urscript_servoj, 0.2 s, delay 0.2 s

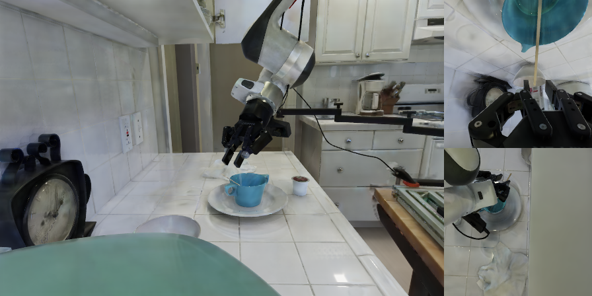R joints -22 10 9 -136 71 133 -133, 538 13 141, 34 65 -68, -88 47 0, 32. Camera 436 578 322, 21 -94 -25, -98 -21 -3
servoj([-0.3808, 0.1702, 0.1535, -2.3727, 1.2394, 2.3219, -2.3194])
rq_move(162)

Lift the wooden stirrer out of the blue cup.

servoj([-0.3341, 0.2413, 0.1675, -2.3447, 1.2905, 2.3734, -2.3691])
